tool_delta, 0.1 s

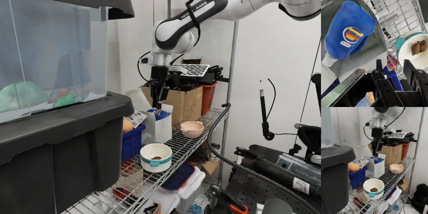R -16 249 797, -9 98 -17, 44 -11 -89, 37. Camera 453, 0 30 95, 100 0 0

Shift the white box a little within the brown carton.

R518500500509518471501
